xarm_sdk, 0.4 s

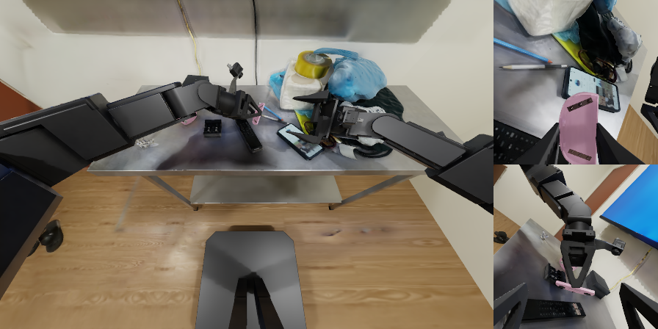R 523 -106 165, 10 99 10, 71 -14 69, 84. L 588 -5 121, 24 -83 -51, -63 -53 57, 32. Base. Camera 220 25 423, 50 0 -87, 0 -100 0
right.set_servo_cartesian([522.7, -105.7, 164.7, 82.0, -46.1, 179.9])
right.set_gripper_position(713)
left.set_servo_cartesian([588.5, -5.1, 121.0, 131.6, -40.5, -14.1])
left.set_gripper_position(271)
base.move(0.0, 0.0, 0.0)

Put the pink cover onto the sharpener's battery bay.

right.set_servo_cartesian([541.5, -75.1, 159.9, 73.4, -42.0, 190.8])
right.set_gripper_position(720)
left.set_servo_cartesian([573.1, 1.3, 139.8, 118.4, -45.0, -7.8])
left.set_gripper_position(175)
base.move(0.0, 0.0, 0.2)
